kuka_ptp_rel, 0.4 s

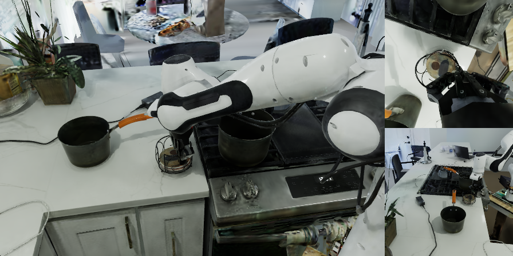R joints -10 3 4 -119 -1 123 -71, 556 -61 82, -1 -1 -100, -91 42 1, 5. Camera 79 488 762, 49 -62 -61, -78 -62 0

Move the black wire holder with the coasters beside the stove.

PTP_REL {A1 0.71, A2 -0.11, A3 0.72, A4 -2.98, A5 -0.14, A6 2.91, A7 1.44}
GRIP(0.0)
